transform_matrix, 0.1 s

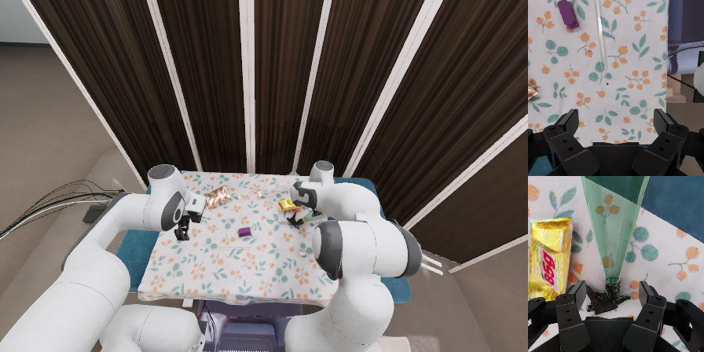R 560 -265 127, 1 -2 -100, -88 -48 0, 60. L 329 244 294, -1 -1 -100, -100 1 1, 85. Camera -41 -49 1077, 64 3 -77, 7 -100 3
right matrix: 0.484 -0.875 0.007 0.560 -0.875 -0.484 -0.022 -0.265 0.023 0.005 -1.000 0.127; gripper: 0.060
left matrix: -0.015 -1.000 -0.008 0.329 -1.000 0.015 -0.009 0.244 0.009 0.008 -1.000 0.294; gripper: 0.085

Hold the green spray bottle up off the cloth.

right matrix: 0.483 -0.875 0.010 0.562 -0.875 -0.483 -0.023 -0.267 0.025 0.002 -1.000 0.117
